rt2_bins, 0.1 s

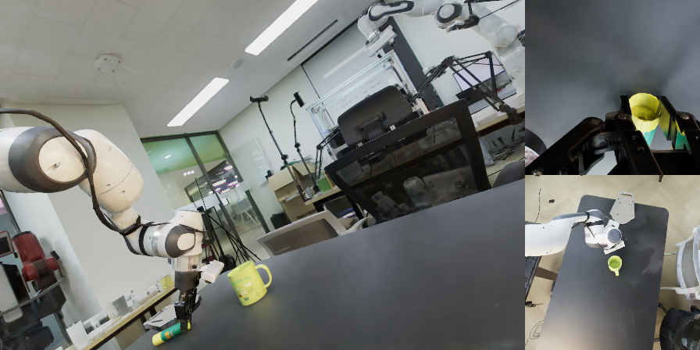R 583 316 -3, -28 38 -88, -82 -58 1, 29. Camera 157 -518 242, 81 59 6, 54 -70 -47

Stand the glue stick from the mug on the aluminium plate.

0 125 133 130 118 120 127 87
